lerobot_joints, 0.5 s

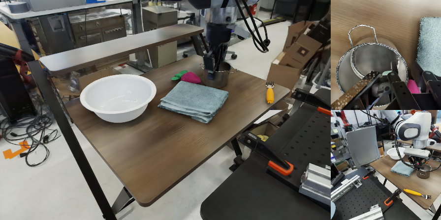R joints 26 44 -31 -110 39 144 -48, 601 -53 53, -1 1 -100, -30 95 2, 26. Camera 212 476 374, 62 -51 -59, -64 -77 -1
{"j1.pos": 26.2, "j2.pos": 44.2, "j3.pos": -31.3, "j4.pos": -110.5, "j5.pos": 39.2, "j6.pos": 143.9, "j7.pos": -48.3, "grip.pos": 30}

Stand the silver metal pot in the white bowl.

{"j1.pos": 26.7, "j2.pos": 43.9, "j3.pos": -31.6, "j4.pos": -110.9, "j5.pos": 39.1, "j6.pos": 145.0, "j7.pos": -48.3, "grip.pos": 0}
